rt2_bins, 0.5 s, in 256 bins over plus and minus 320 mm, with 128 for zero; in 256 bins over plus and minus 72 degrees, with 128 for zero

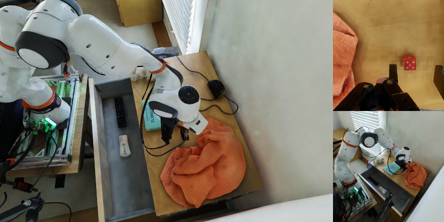R 614 -161 40, 1 3 -100, 1 100 3, 42. Camera 518 -530 967, 3 46 -89, 100 -7 -1

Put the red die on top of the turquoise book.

0 128 128 122 128 128 128 176
